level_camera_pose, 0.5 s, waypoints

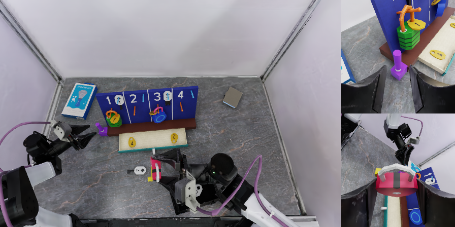R -34 600 124, -100 3 -3, -4 -64 76, 66. L -334 767 322, 70 8 71, 71 2 -70, 40. Camera 877, 1 88 47, 100 -1 0
R491650281400503497496436576066 L417692331570508571571502430040

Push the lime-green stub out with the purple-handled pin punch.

R491650281400503497496436576025 L422697338569508572572501431040
